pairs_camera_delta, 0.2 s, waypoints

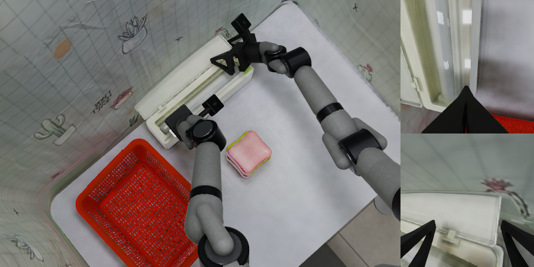R 63 -235 1256, -81 -12 58, 50 -65 57, 90. L -47 -14 1196, -16 3 99, 64 77 8, 0. Camera 1245, 0 -23 -97

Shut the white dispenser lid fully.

R: position x=-10 y=+3 z=-7 rotation rx=-0.3 ry=-0.1 rz=+0.9 grip=+1 | L: position x=+3 y=+4 z=+7 rotation rx=+0.0 ry=+0.4 rz=+0.2
